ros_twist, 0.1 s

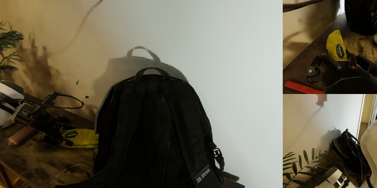R 658 148 24, 35 -74 -57, -90 -43 0, 70. Camera 261 -336 546, 79 38 -48, 45 -89 3

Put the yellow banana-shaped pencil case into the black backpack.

twist: {linear: {x: 0.001, y: 0.061, z: 0.101}, angular: {x: 0.05, y: -0.06, z: -0.04}}
gripper: {position: 0.030}
